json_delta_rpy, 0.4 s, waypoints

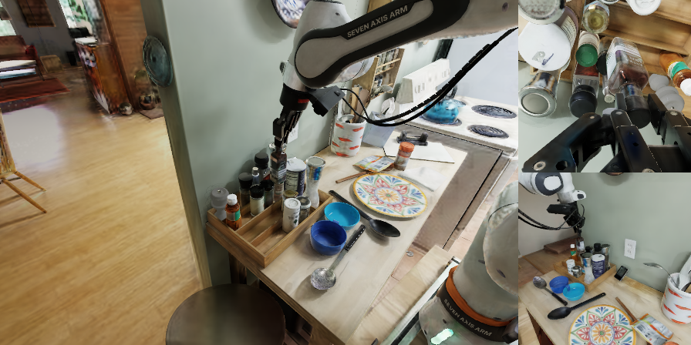R 524 97 300, 22 10 -97, -38 93 1, 27. Camera 29 536 644, 67 -48 -57, -59 -81 0

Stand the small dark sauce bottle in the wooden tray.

{"arm": {"position": {"x": -20.3, "y": 44.9, "z": -17.4}, "rotation": {"roll": -0.3, "pitch": -1.2, "yaw": 5.4}, "grip": 0.00}}
